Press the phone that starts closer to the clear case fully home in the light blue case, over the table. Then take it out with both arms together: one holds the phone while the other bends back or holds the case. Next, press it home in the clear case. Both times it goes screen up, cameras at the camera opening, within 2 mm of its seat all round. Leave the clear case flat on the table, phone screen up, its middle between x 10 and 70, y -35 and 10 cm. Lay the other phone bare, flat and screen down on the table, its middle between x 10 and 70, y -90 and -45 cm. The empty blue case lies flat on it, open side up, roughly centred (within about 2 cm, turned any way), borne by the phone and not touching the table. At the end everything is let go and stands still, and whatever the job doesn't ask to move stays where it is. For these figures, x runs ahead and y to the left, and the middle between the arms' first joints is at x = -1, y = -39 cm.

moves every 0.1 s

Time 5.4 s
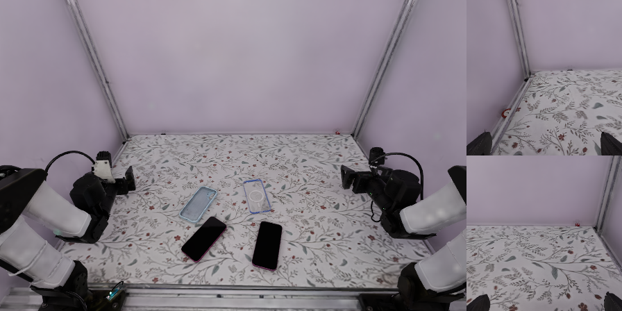C541 R602632387494513599600501505094 L399631388484508598598510515095

L508499497498502498500
L515497494496504497500
L534500486491508493500
L550503480487511490500
L565515472480514487500
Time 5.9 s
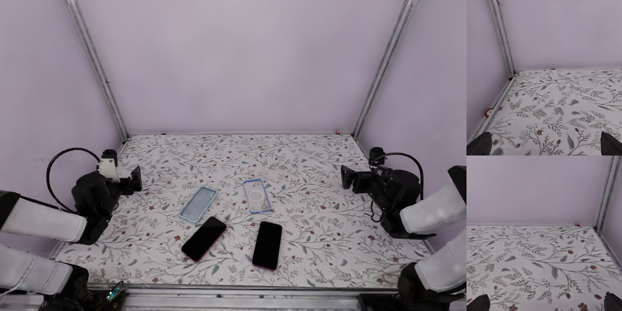C541 R602632387494513599600501505094 L411628384496513599600505503095

L570527468473514487500
L572531466469512488500
L572526467468510490500
L571523466468507492500
L569521465468505495500
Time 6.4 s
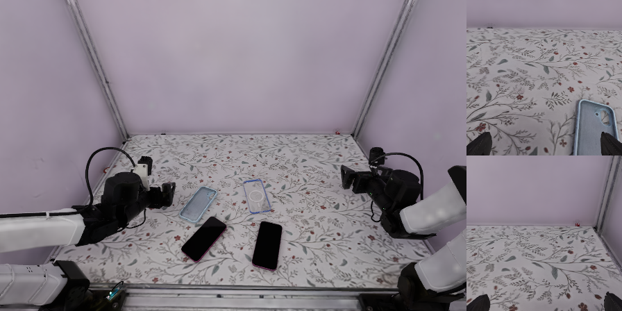C541 R602632387494513599600501505094 L444635370524543587597489479095

L568521464468503498500
L568521464469502501500
L567518463471501503500
L567516464473500505500
L568514463475500507500
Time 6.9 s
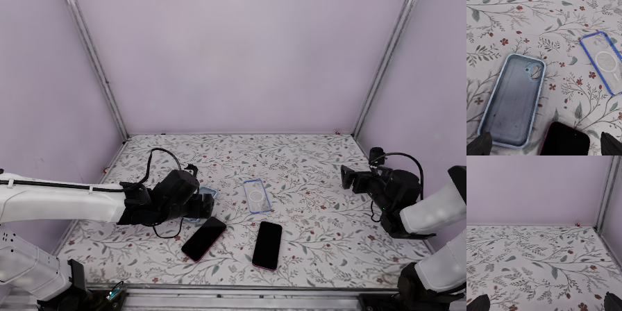C541 R602632387494513599600501505094 L475641357531571564595482474095

L569513463476500509500
L569513461478501512500
L567513460479501514500
L562513461482500516500
L556513461484500517500
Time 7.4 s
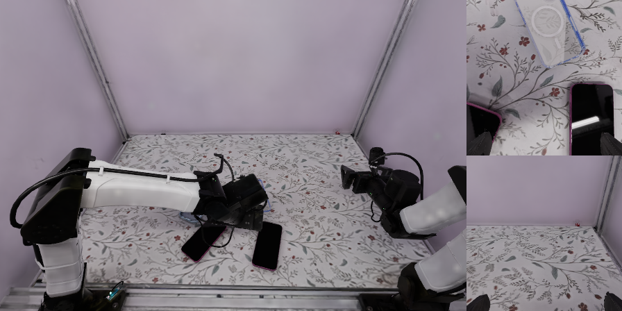C541 R602632387494513599600501505094 L509645344525586544595487473095

L544512465487499517500
L534510469489499517500
L516507476492499516500
L505504482494499514500
L491503488496499512500
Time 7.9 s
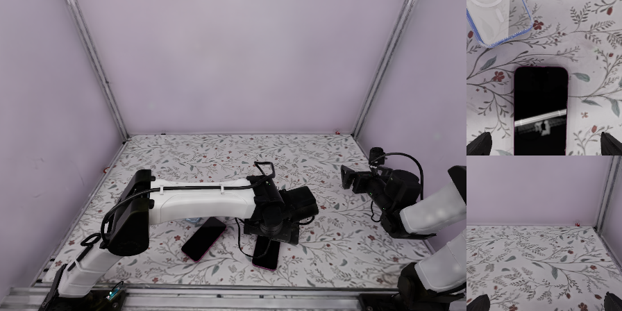C541 R602632387494513599600501505094 L526649336514593535596495473095

L488500492498499509500
L488499494499499506500
L492498495499499504500
L495498496
L496497496
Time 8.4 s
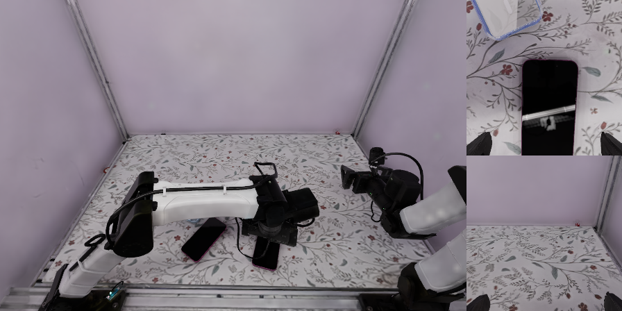C541 R602632387494513599600501505094 L523649335509594534597500474095

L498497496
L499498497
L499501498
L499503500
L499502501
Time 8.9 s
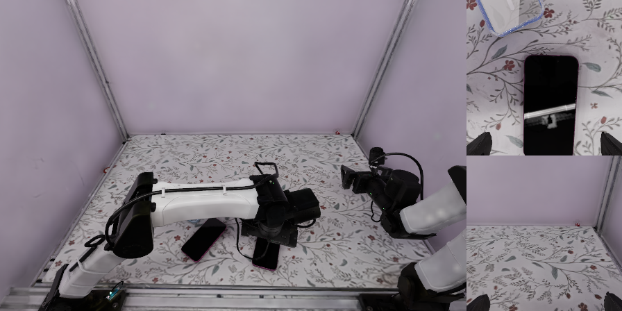C541 R602632387494513599600501505094 L523648334508594533597501474095

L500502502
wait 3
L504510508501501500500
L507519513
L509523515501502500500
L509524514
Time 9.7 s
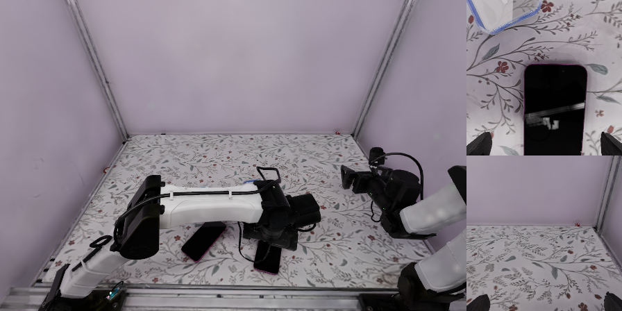C541 R602632387494513599600501505094 L524654335506594533596503474095

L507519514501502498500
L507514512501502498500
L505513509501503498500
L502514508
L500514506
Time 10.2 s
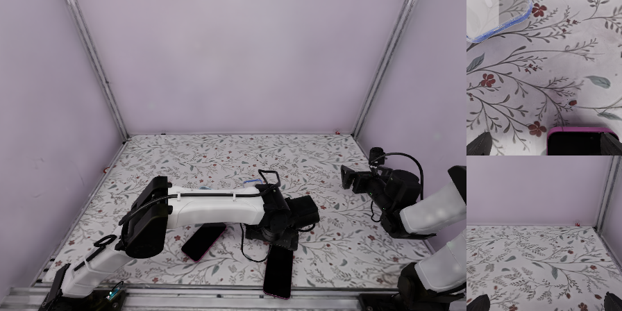C541 R602632387494513599600501505094 L526659337509594534596501473095

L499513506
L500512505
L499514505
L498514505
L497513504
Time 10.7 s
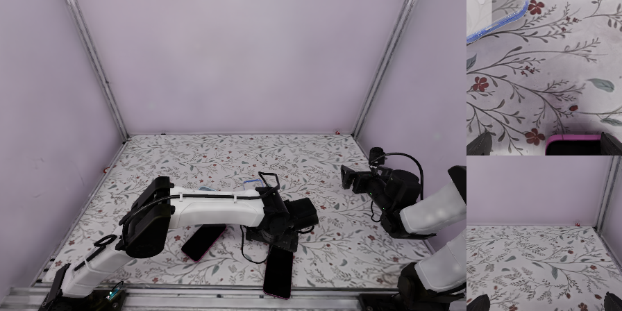C541 R602632387494513599600501505094 L526661337510594534596500472095

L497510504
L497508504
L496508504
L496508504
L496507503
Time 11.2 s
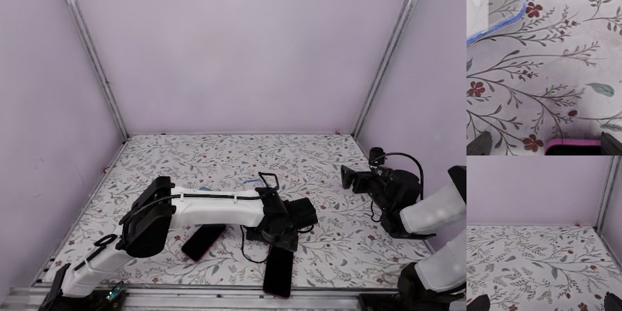C541 R602632387494513599600501505094 L527662339511593534596499472095

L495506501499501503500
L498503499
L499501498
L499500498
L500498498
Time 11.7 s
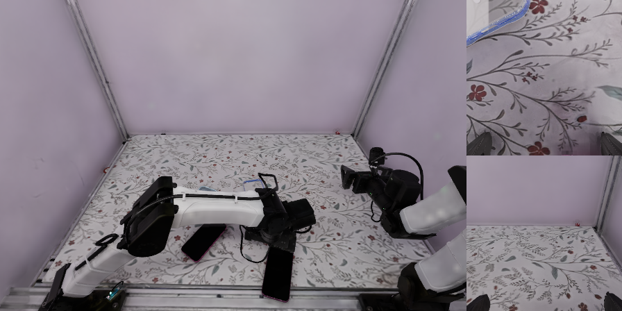C541 R602632387494513599600501505094 L526664339509594534596501471095

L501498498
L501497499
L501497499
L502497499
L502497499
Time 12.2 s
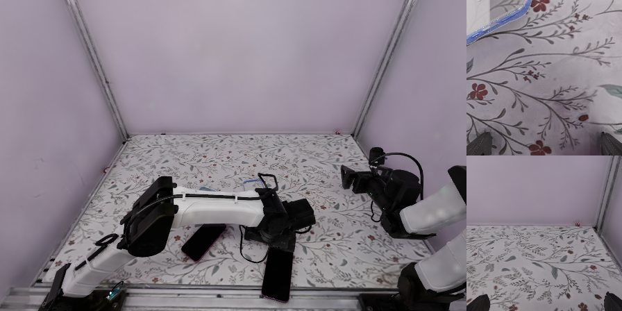C541 R602632387494513599600501505094 L525664339508594533596502471095

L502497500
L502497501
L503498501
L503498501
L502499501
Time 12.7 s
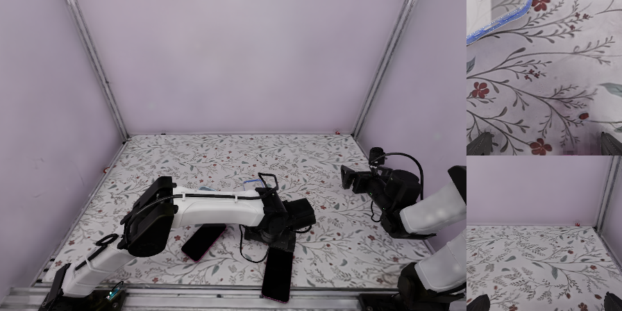C541 R602632387494513599600501505094 L525663339508594533596502471095

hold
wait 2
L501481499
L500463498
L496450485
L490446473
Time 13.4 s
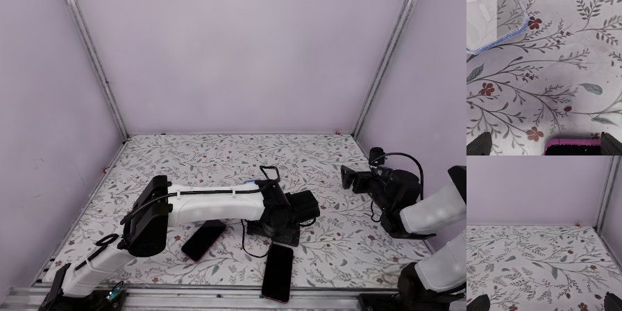C541 R602632387494513599600501505094 L527656338510594533596500472095

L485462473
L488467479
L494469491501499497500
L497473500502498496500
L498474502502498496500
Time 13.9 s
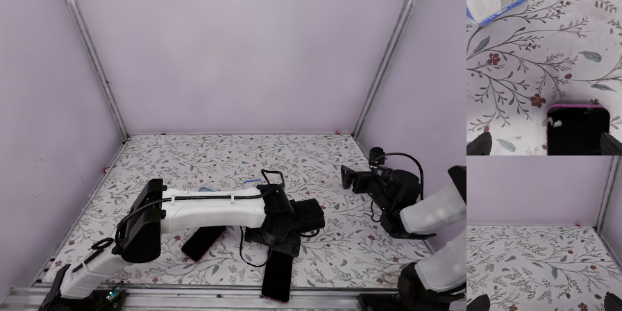C541 R602632387494513599600501505094 L525653331506595532595504470095

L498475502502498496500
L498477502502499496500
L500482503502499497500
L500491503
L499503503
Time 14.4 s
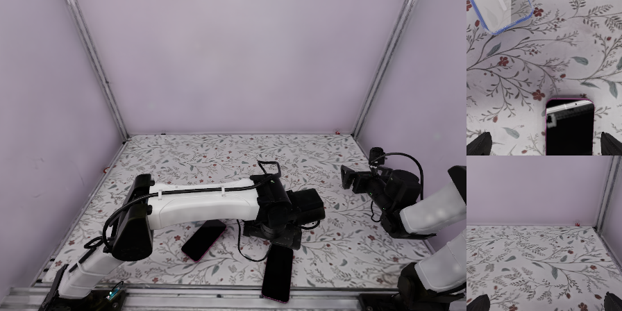C541 R602632387494513599600501505094 L524645331510594533596500471095

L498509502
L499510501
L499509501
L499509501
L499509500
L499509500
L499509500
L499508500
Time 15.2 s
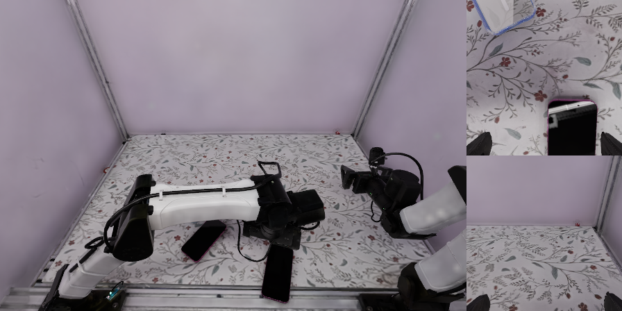C541 R602632387494513599600501505094 L524646331509594534596501471095

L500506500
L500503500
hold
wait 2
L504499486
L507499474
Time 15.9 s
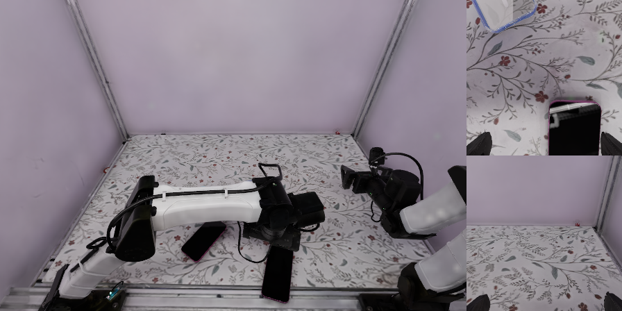C541 R602632387494513599600501505094 L524647331508594534596502472095

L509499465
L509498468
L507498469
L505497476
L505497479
